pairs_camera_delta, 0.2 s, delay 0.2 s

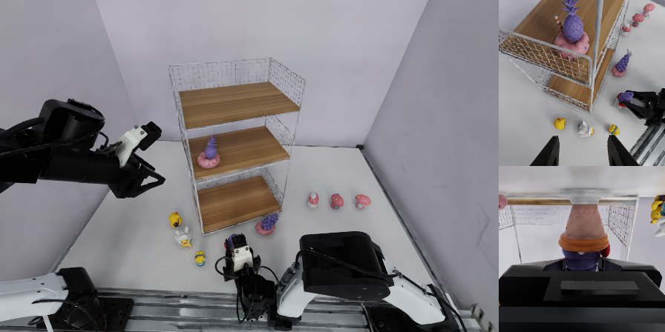R -46 222 654, -33 -63 71, -94 20 -26, 34. L -212 21 498, 50 15 86, 70 52 -49, 41. Camera 672, 2 -75 -66

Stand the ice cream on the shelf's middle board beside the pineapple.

R: position x=+3 y=-39 z=-36 rotation rx=+0.3 ry=+0.0 rz=+0.0 grip=-34 | L: position x=+0 y=+0 z=+0 rotation rx=+0.0 ry=-0.1 rz=+0.0 grip=+1
